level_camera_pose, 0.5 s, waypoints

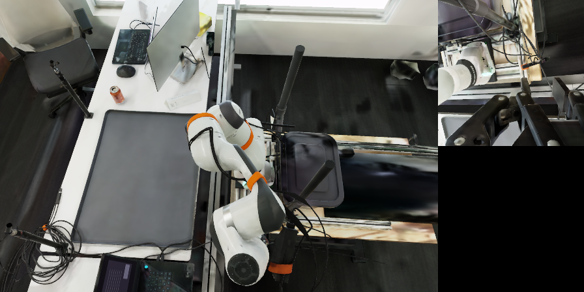R 137 954 160, 27 90 33, -20 39 -90, 32. Camera 1481, 0 89 46, 100 0 0
R534738290527590533480539410032

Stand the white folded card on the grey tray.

R480760295531590530453541422032
